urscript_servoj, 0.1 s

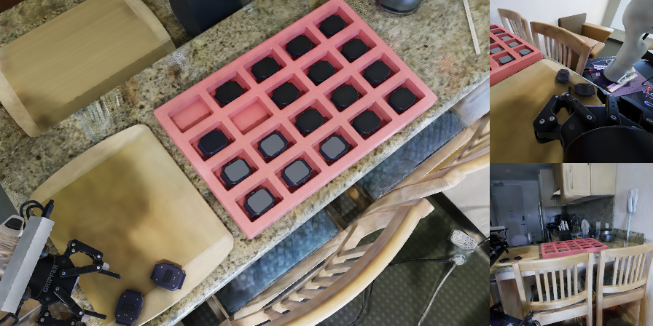R joints 36 16 10 -109 -26 75 -26, 355 196 66, -24 -80 -56, -97 26 4, 65. Camera 308 -38 848, 35 0 -94, 0 -100 0
servoj([0.6356, 0.2878, 0.1709, -1.9090, -0.4501, 1.3085, -0.4479])
rq_move(68)

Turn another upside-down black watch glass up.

servoj([0.6635, 0.3261, 0.1735, -1.8866, -0.4853, 1.2592, -0.3995])
